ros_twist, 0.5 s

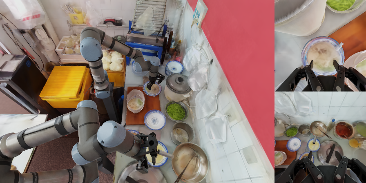R 376 -376 409, 45 -4 -89, -1 -100 4, 87. L 451 272 92, 1 0 -100, -53 -85 0, 76. Camera 321 -504 1091, 0 58 -81, 100 1 0

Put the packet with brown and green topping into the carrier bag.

right_twist: {linear: {x: 0.000, y: 0.000, z: 0.000}, angular: {x: 0.00, y: 0.00, z: 0.00}}
right_gripper: {position: 0.087}
left_twist: {linear: {x: 0.000, y: 0.000, z: -0.029}, angular: {x: 0.00, y: 0.00, z: 0.00}}
left_gripper: {position: 0.076}
